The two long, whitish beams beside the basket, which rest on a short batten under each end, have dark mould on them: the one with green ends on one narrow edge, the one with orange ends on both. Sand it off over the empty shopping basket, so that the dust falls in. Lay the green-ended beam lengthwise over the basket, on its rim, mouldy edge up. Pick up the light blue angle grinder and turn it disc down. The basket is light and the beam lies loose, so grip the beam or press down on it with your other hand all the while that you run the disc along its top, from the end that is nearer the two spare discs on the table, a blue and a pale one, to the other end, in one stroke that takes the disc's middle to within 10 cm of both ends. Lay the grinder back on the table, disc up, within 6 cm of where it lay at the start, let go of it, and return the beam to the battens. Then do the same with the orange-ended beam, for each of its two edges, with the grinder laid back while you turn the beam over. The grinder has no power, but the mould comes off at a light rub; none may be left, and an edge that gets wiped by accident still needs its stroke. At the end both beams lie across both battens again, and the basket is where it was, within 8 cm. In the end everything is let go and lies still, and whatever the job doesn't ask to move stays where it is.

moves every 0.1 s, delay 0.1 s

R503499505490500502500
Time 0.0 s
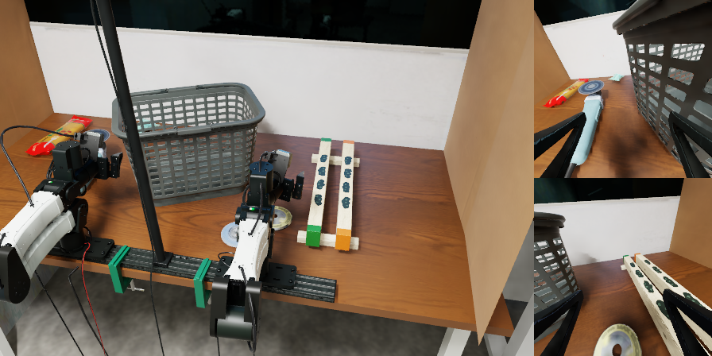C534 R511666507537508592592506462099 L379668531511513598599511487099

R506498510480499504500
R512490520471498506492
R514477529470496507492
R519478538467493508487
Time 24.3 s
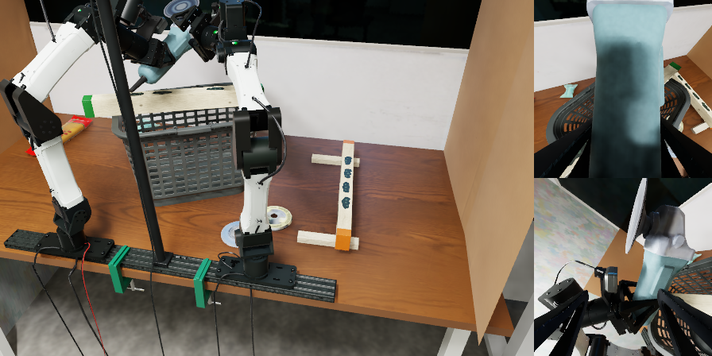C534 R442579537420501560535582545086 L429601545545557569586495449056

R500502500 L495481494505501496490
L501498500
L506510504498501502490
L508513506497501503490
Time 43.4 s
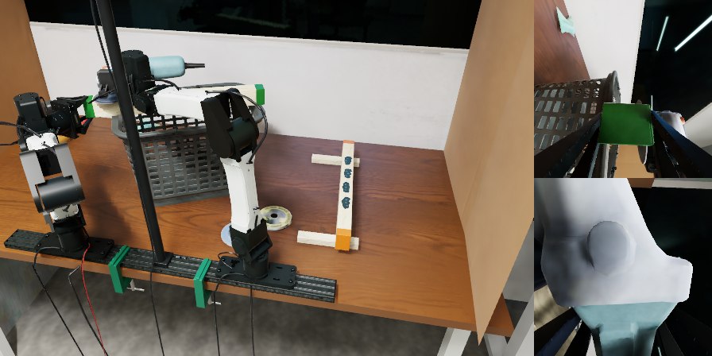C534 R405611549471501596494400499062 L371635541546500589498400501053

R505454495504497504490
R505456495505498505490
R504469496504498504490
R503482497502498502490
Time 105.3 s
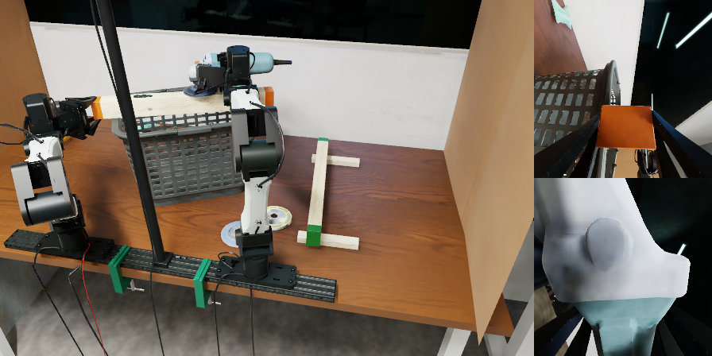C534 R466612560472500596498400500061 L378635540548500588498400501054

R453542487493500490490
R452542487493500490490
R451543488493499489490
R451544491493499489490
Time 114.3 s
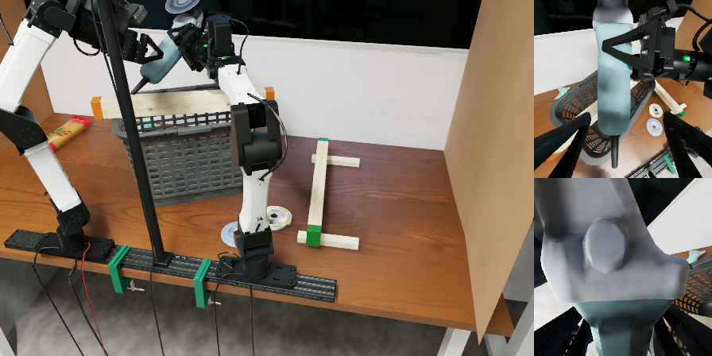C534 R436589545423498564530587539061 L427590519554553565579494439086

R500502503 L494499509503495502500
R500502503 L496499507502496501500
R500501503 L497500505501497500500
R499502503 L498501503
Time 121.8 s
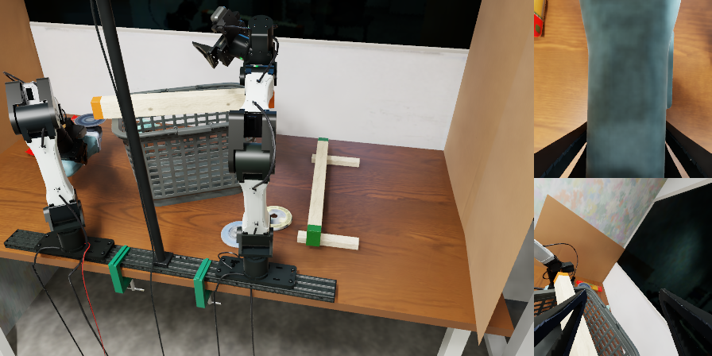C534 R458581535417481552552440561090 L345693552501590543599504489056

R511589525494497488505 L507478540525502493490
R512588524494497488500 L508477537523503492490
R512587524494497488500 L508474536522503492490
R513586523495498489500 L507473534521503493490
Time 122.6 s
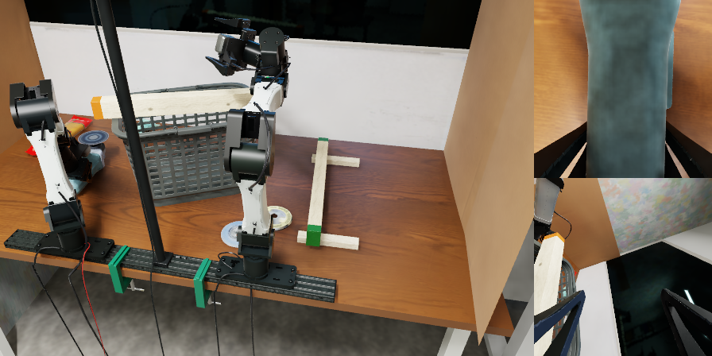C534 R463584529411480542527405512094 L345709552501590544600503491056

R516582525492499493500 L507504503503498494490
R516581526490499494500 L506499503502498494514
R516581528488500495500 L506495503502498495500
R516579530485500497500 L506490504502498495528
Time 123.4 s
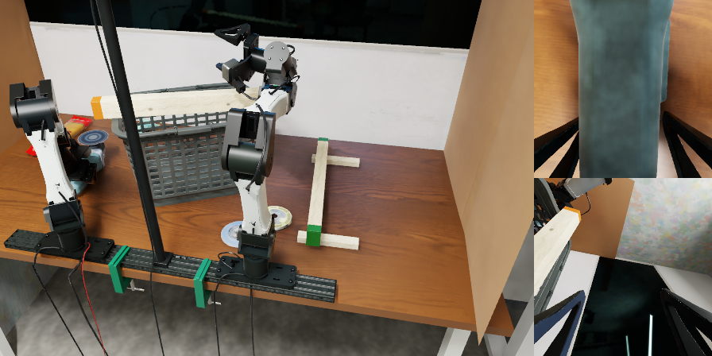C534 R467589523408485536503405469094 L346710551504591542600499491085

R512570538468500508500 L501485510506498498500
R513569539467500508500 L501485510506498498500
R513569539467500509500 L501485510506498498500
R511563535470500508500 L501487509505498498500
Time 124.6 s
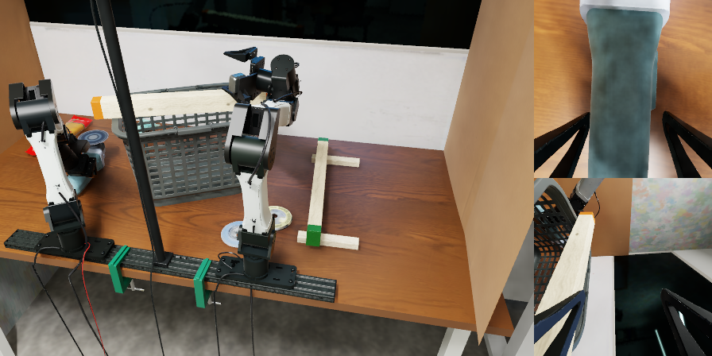C534 R470606532409490539510401497094 L347706554506588547600497493085

hold
hold
L499496499
L500492499
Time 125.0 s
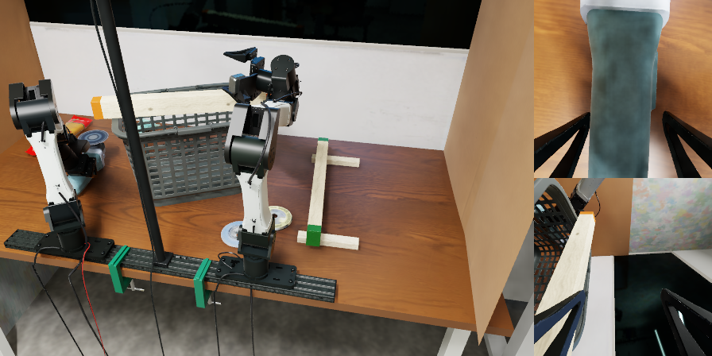C534 R470606532409490539509400496094 L347706554506588547600497493085

L499479498
L499467497
L498456495
L496452493
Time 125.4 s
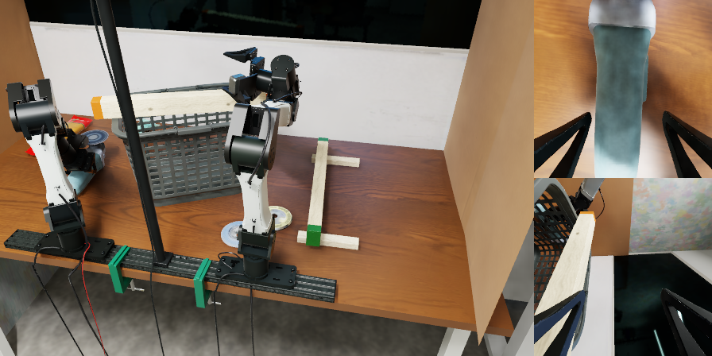C534 R470606532409490539509400496094 L347698552506589545600496493085

L496446484502503504500
L497441477503508506500
L500434471504513509500
L501430468505516511500
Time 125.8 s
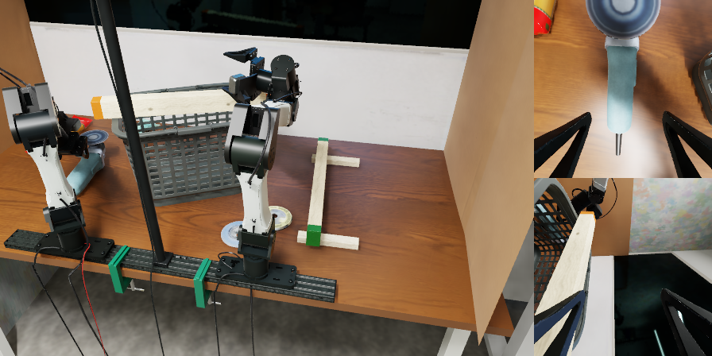C534 R470607532409490539509400496094 L347680545505589545600498492085

L507429467506520512500
L511430467506522513500
L520433471507525512500
L526436475508526511500
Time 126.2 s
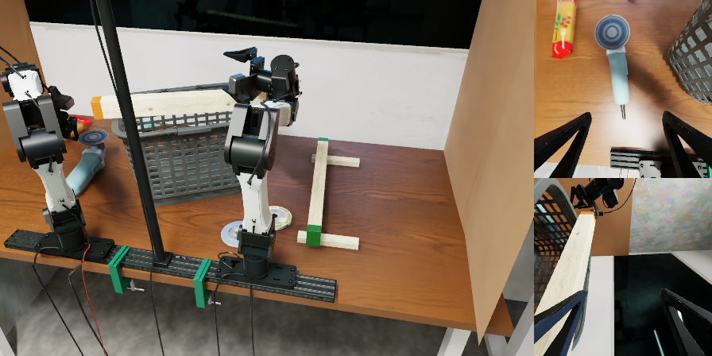C534 R470606532409490539509400496094 L350654532504588548597509475085

L535442482508528509500
L542447487508529507500
L548454495507530504500
L550458501506530502500
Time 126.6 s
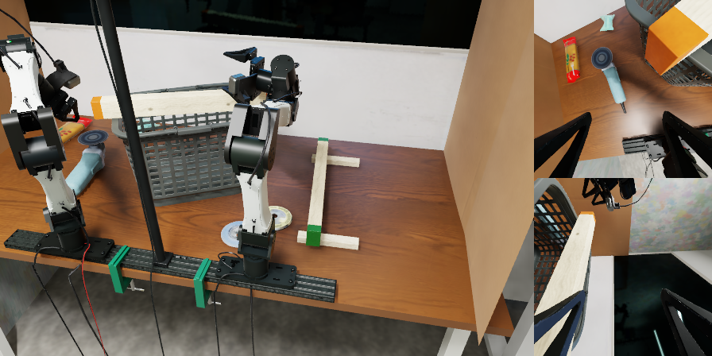C534 R470606532409490539509400496094 L362633524510583554586520452085

L554466510504530499500
L556475517501530497500
L561487522497529496500
L565495524495529495500
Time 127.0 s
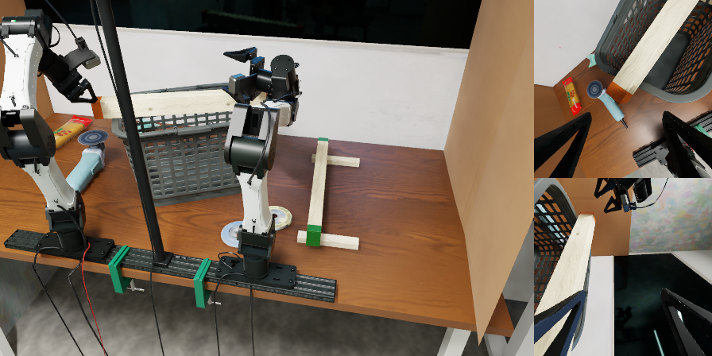C534 R470606532409490539509400496094 L380619527529579554565526428085

L569505525492527495500
L572509526490526495500
L573513525490524496500
L572515524491522497500
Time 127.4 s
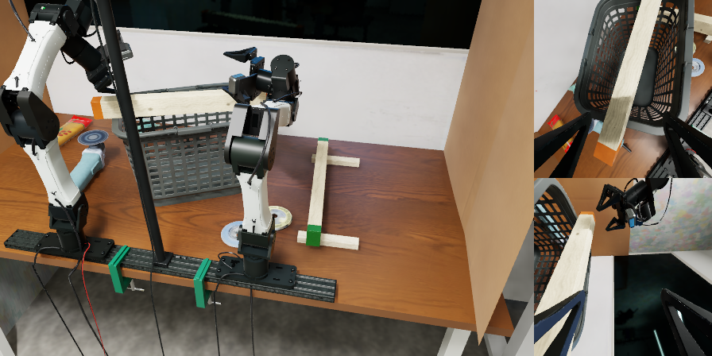C534 R470606532409490539509400496094 L403618535547580537539520410085

L564516519492519498500
L557515516493516498500
L537512510495509499500
L519510504495505500500
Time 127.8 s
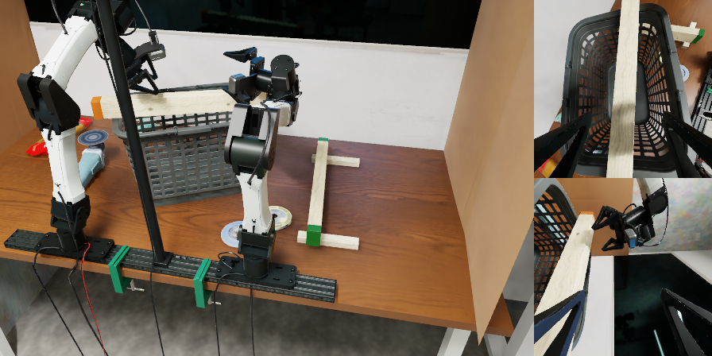C534 R470606532409490539509400496094 L423621542555580522519514403085

L508507501497502500500
L505507501497501500500
L505509501496501500500
L505509501496501500500
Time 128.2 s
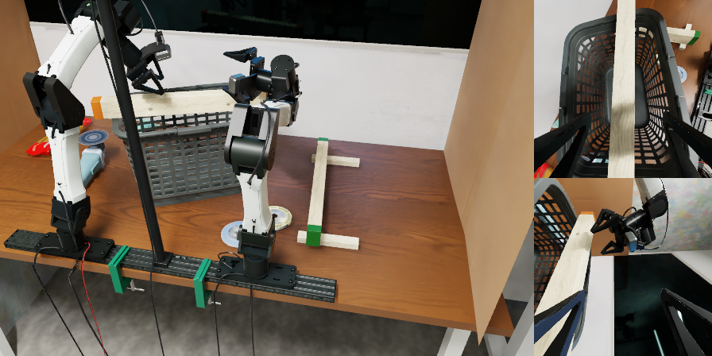C534 R470606532409490539509400496094 L425621542556580521517513402085

L504509501497501501500
L503509502497501501500
L502508502
L501506501
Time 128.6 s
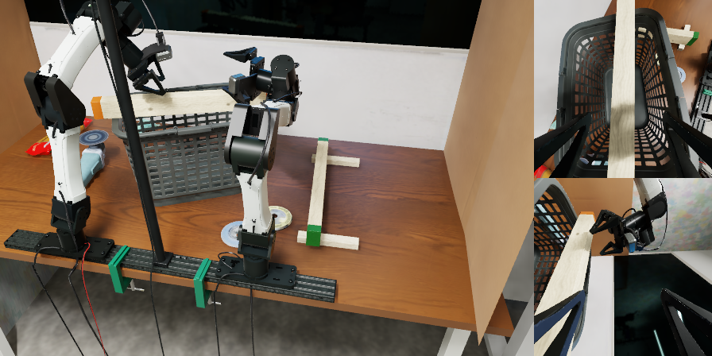C534 R470606532409490539509400496094 L426622542556580519517511402085

L500503500
hold
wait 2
L503504501
L505507502
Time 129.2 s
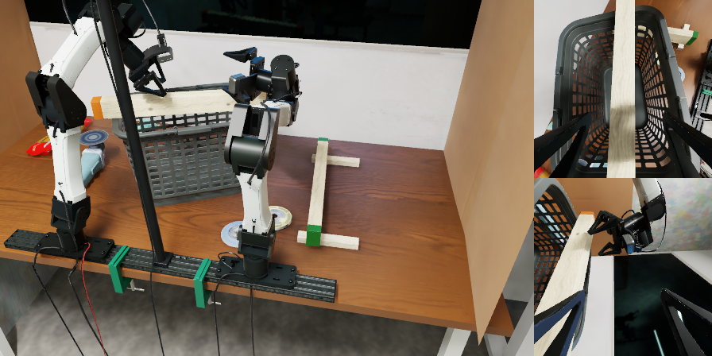C534 R470606532409490539509400496094 L426623543556581518517510402085

L513514504498500500500
L517519506497500499500
L519525506496500499500
L518529505495499500500
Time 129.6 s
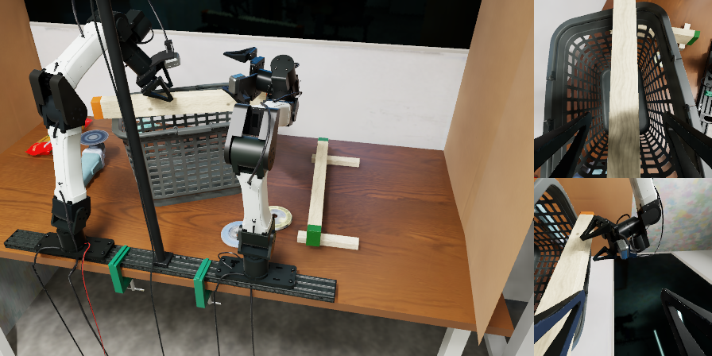C534 R470606532409490539509400496094 L431629545557581516515509402085

L513524502496499500493
L509518500497499500493
L503508499
hold
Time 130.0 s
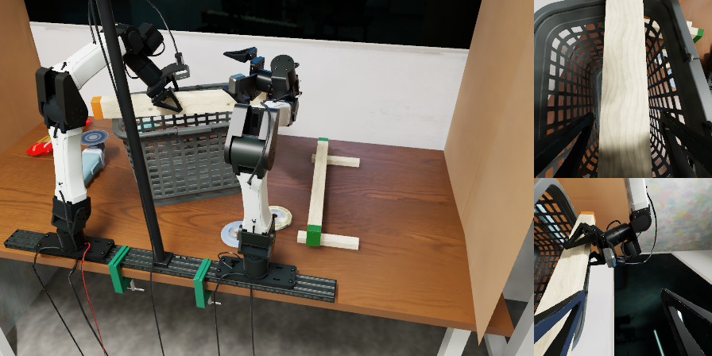C534 R470606532409490539509400496094 L436637546556582512514504401079

L500497499
L500496499
L500496499
L499497499
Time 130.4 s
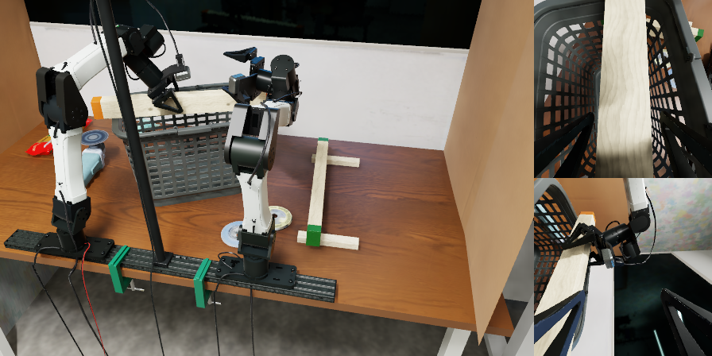C534 R470606532409490539509400496094 L436638546556582512515504401079

L499497499501499500460
L499497499501500500460
L498497499501500500460
L498500500501501501460
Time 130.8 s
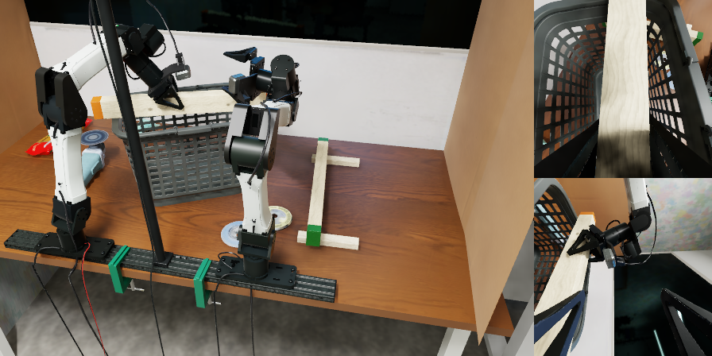C534 R470606532409490539509400496094 L436637545557581513516504401040

L499500499501501501462
L499500499501501501462
L498500500501501501462
R499499497 L500491497502502499490
R498497494499499500500 L502482495503502497490
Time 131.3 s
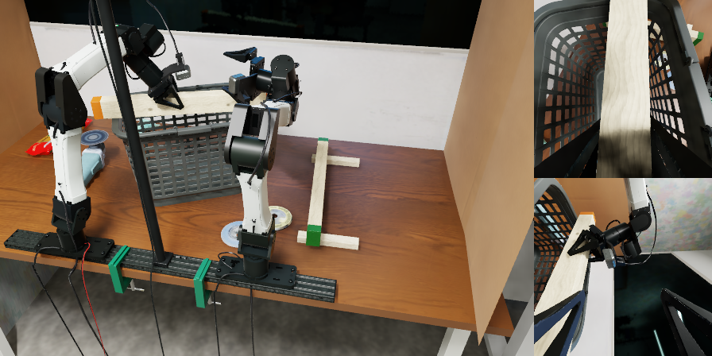C534 R470606532409490539509400496094 L436637545557581513517504401039

R496496491 L504465490505503496490
R495497489498499500500 L505449486507503494490
R495498490 L508440486509502493490
R494498492499499499500 L512436490510501491490
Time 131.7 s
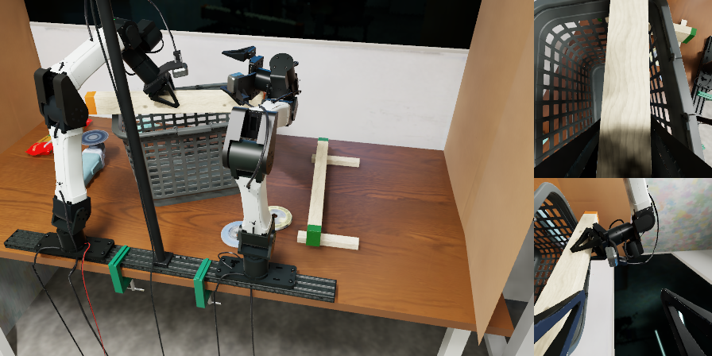C534 R469605529409491539509400497094 L434632541554584510515503401039

R493500500500500499494 L513445493503495486490
R491500506503500499494 L513456496497489483490
R490498511506500499493 L514466498486483479490
R491497517506501500500 L515469499479480476490
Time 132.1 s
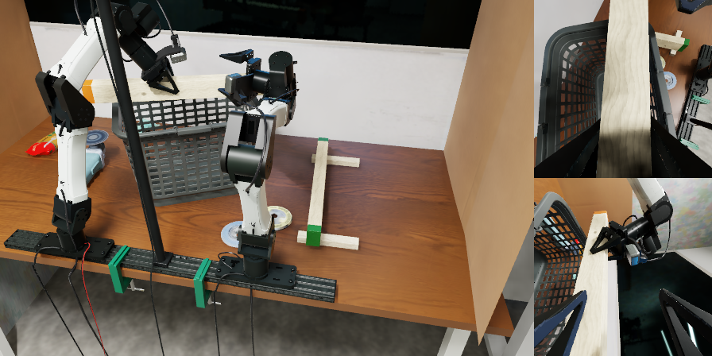C534 R467606528408492539509400501089 L436622538556582514519504402039

R493497521505502501500 L516468499473478472490
R494496523505502501500 L515467500469477469490
R496494517504502501500 L516468495463478468490
R498492512504502500500 L515465487459480467490
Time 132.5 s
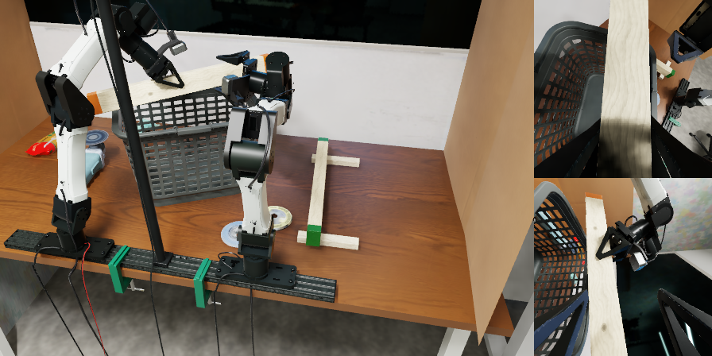C534 R465608532408491538509400500086 L439621541567574509539475411039

R498491508504502500500 L514455480459482464490
R498491507504502500500 L513447474460484461490
R498492506503501500500 L508441468460486460490
R498492506 L505438464459489460490
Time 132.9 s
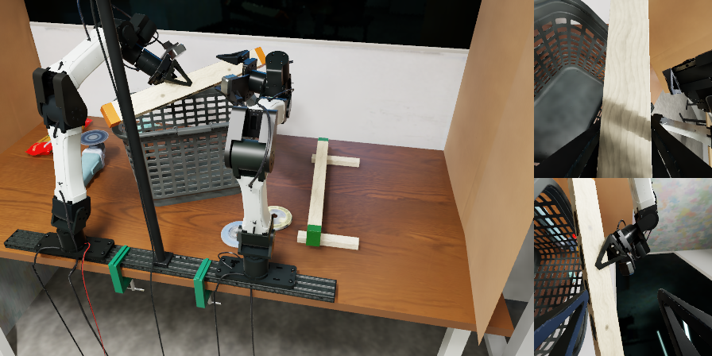C534 R465607533408491539509400498086 L444622544582557504547436440039

R499494505 L500441463458492463490
R500499505 L497447464458494466490
R500500503 L493454467460496471490
L491459470463498475490
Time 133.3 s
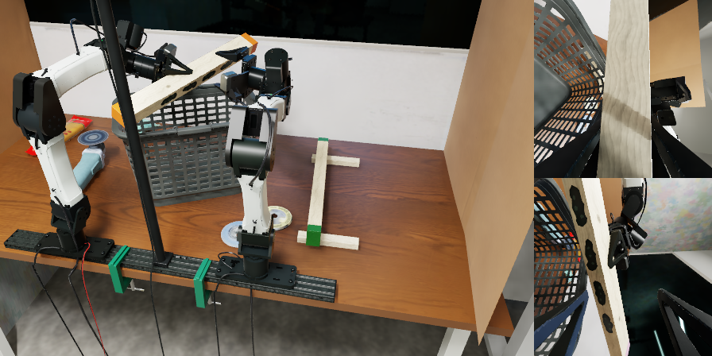C534 R464606534409490540509400496086 L446614541596527505527408471039

L490464474473500483490
L491468478482502490490
L492468483492503493490
L493466486501503493490
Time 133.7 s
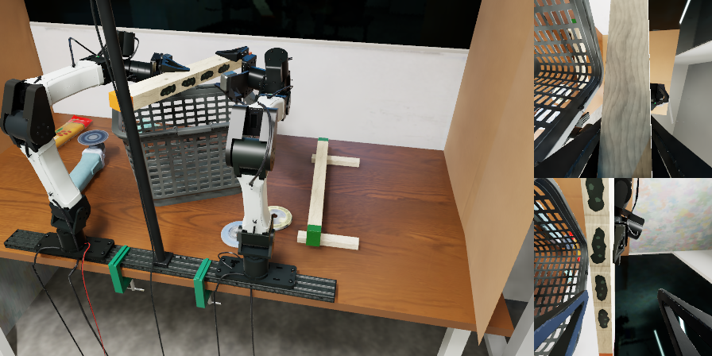C534 R464606534409490540509400496086 L446612538599515504515401501039

L493466486505503493490
L493467486507503494490
L494471487507503495490
L496477490506502496490
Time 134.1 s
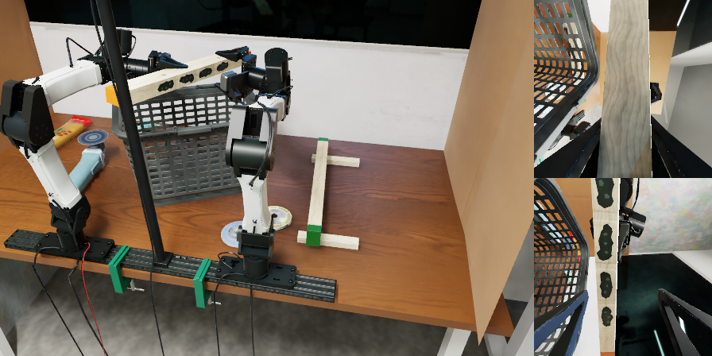C534 R464606535409490540509400496086 L444609536599513503512401503039

L499483496505501497490
L499489500504500499490
L500493502
L500497503
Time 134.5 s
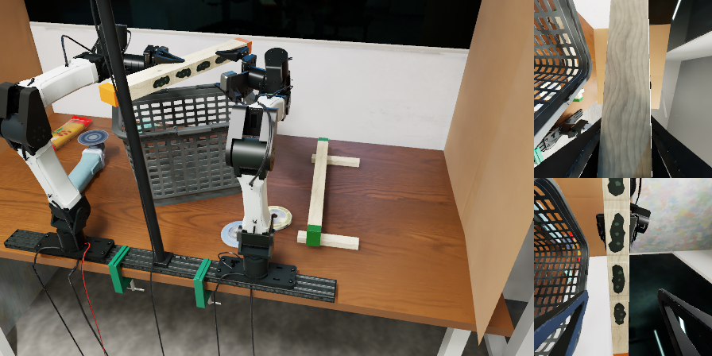C534 R464606534409490540509400496086 L444604534600509500509400499039

L501501503
L501503503
L501503503
L501503503
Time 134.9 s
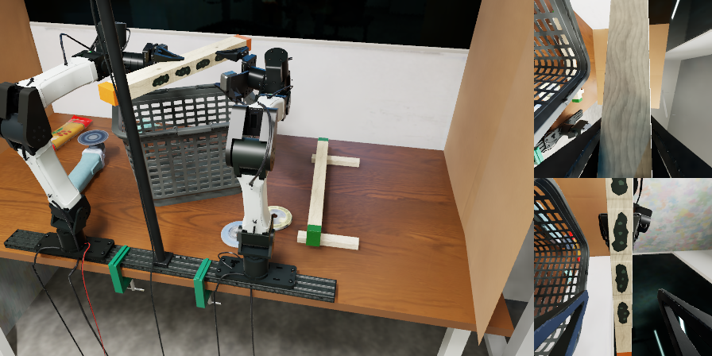C534 R464606534409490540509400496086 L444603533600509500509400498039

L501502503
L501502503
L501502503
L501502503
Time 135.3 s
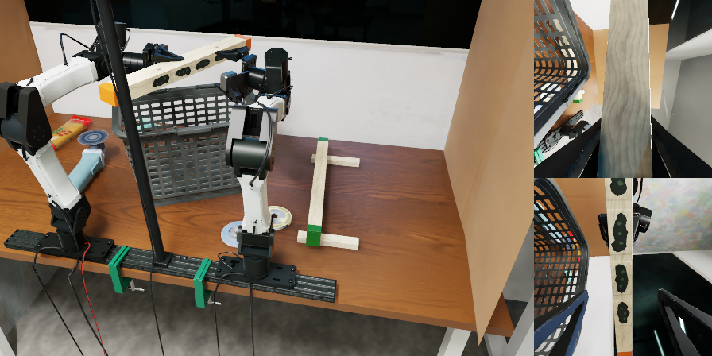C534 R464606534409490540509400496086 L444603534600509501509400497039

L501502502
L501502502
L501502502
R495500503 L501502501
R490500506 L501502501
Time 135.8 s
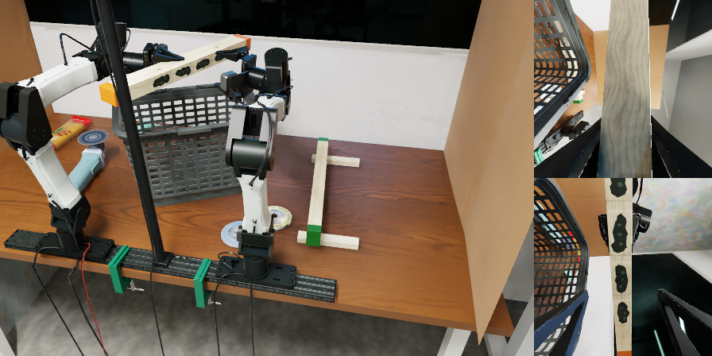C534 R464606535409490540509400496086 L444603534600510501510400497039

R478499513502499499500
R470497519503500499500
R464496523505501499500
R463495524506503499500
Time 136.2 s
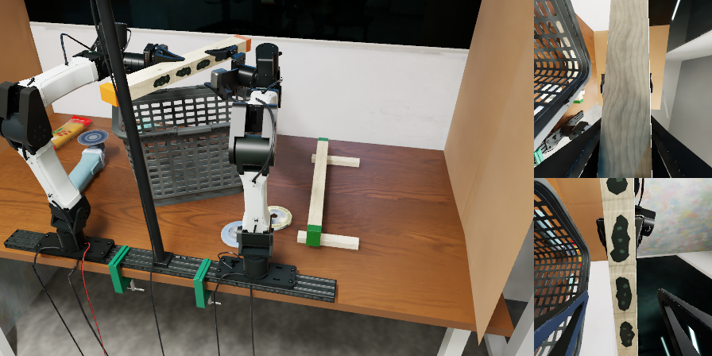C534 R455606538407492535509400500086 L444604534600510501510401498039

R471495520505504499500
R479495517504505499500
R491496512504505500500
R497497508504504500500
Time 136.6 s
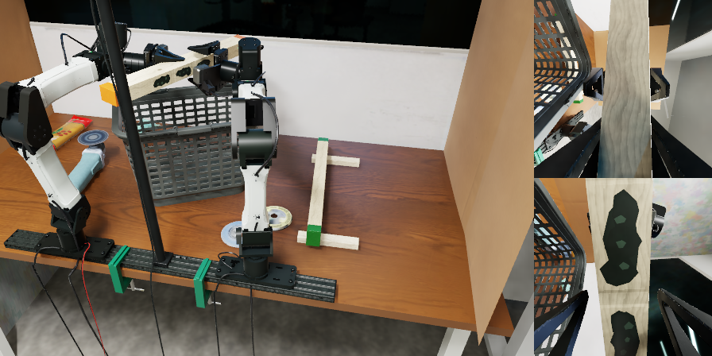C534 R444605543407492535508400498086 L444604534600510501510401498039

R501499505502503500500
R501499503
R501498502
R501499502
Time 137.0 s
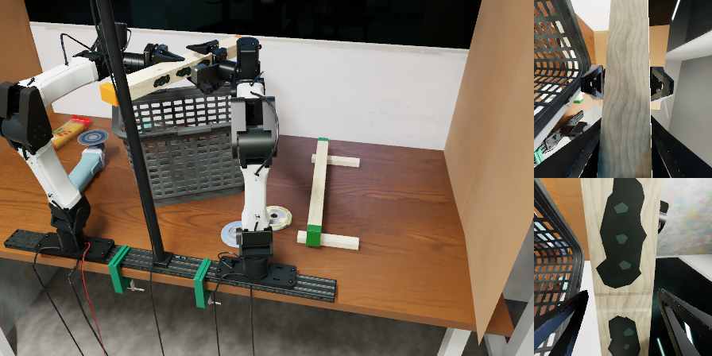C534 R444605544407492537507400497086 L444604534600510501510401498039

R500499501501501500460
R500499501501500500460
R500499500501500500460
R500499500501500500460
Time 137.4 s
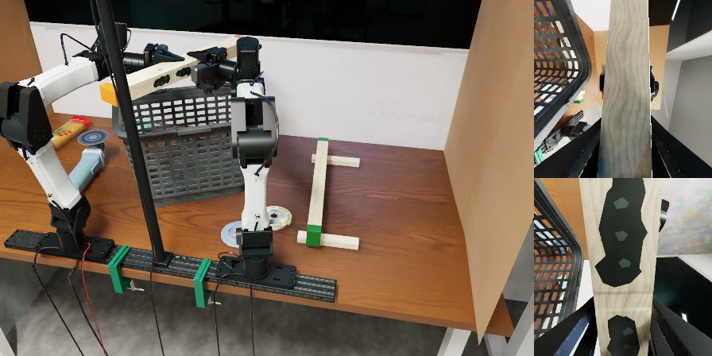C534 R444605544408492538507400496043 L444604534600510501510401497039

R500499499500500500462
R500499500500500500462
R500499500500500500462
R500496499501500501490 L500503501498499500490
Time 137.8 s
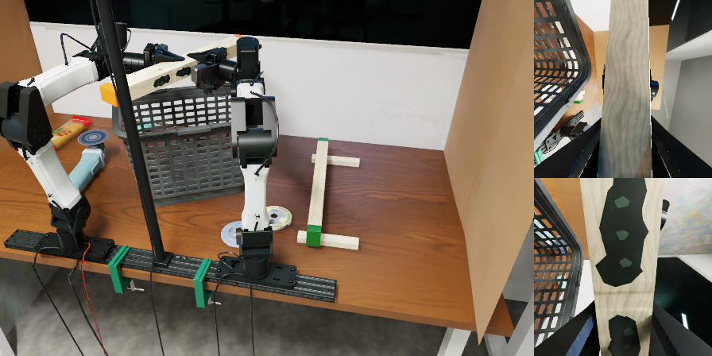C534 R444605544408492538507400496038 L444604534600510502510401497039

R501493498502500501490 L500506502497499501490
R501491497503501501490 L501510503495499501490
R501489496503501501490 L501513505494499502490
R501486495504501501490 L501516505493499502504
R501484495504501501490 L502518506492498503500
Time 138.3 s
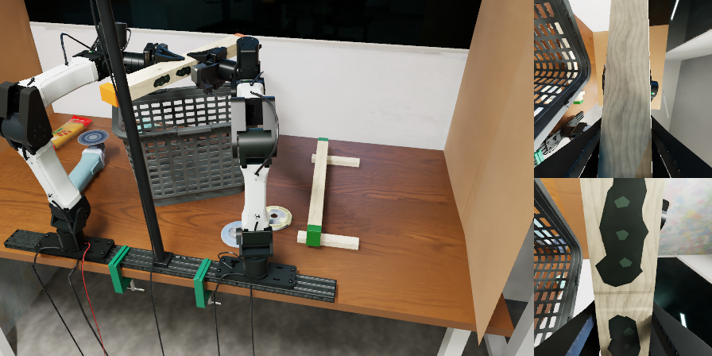C534 R444605545408491538507400495038 L444603534600509502509401496039

R502483494505501501490 L501519507491498503514
R503482493505501501490 L500520507491498503514
R507482492505501501490 L493520507491498503525
R511482490504501501490 L485519507491498503517
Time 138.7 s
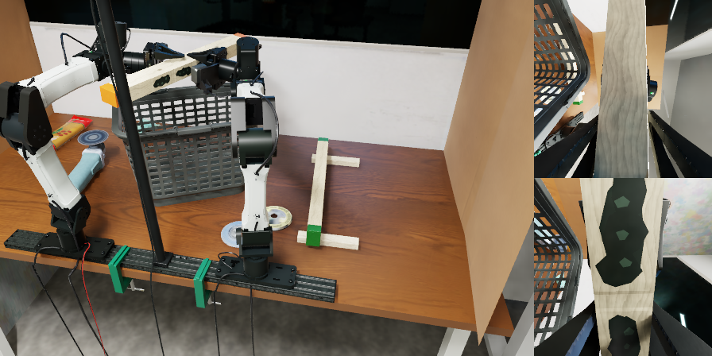C534 R444605545408491538507400494038 L444603535600509502509400496056

R514483488504501501490 L475518506491498503512
R517484486504501501490 L469516503492499503500
R514485485498505499490 L465512500494500502500
R508487482492508497490 L463508499496501500500
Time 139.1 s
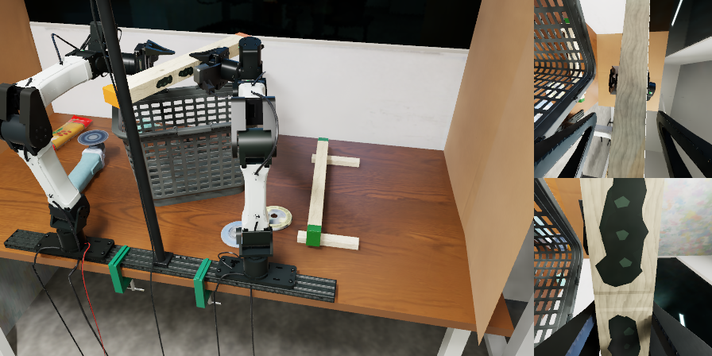C534 R446606545408492538506400496038 L436604536599510504510401502072

R502482478488512494490 L458514503500496504500
R499468477492516491490 L454522508503491508500
R495456476495517487490 L449530515510487515500
R494451475496517484490 L445537522515486521500
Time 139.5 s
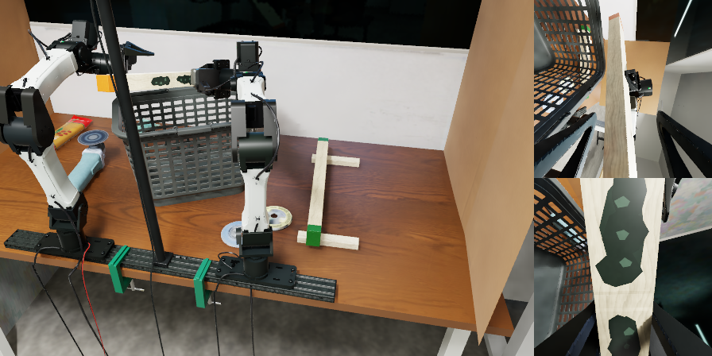C534 R447617543414519548498406533038 L420606537598516511515401509072

R497455476494518483490 L438548529517486528500
R499462481491519483490 L432558533516487533500
R501476488487520483490 L426564531514490537505
R502490495483522484490 L423567526511493540505
